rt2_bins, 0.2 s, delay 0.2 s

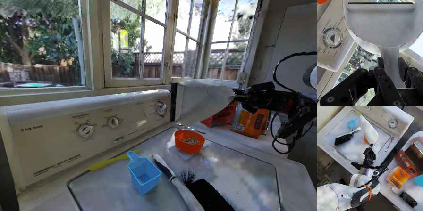R 547 171 270, 77 64 4, -36 38 85, 28. Camera 339 680 339, 78 -57 -27, -58 -81 7

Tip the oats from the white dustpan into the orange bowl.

0 128 128 127 127 129 127 254
